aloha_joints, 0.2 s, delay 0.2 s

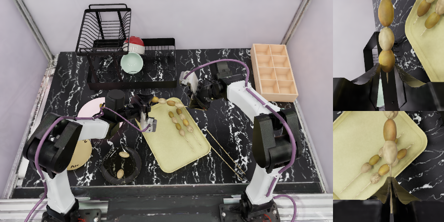R joints 12 104 77 -35 -39 -50, 384 -131 129, 22 70 -68, 95 -30 0, 1. L joints -27 110 51 36 33 87, 424 25 117, 45 -84 -32, -39 14 -91, 23. Camera -151 -25 956, 53 -1 -85, -4 -100 -1
[-0.468, 1.911, 0.897, 0.620, 0.584, 1.512, 0.26, 0.208, 1.812, 1.340, -0.608, -0.687, -0.869, 0.02]

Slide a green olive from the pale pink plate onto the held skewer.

[-0.473, 1.887, 0.881, 0.606, 0.562, 1.508, 0.45, 0.204, 1.817, 1.346, -0.613, -0.686, -0.881, 0.00]
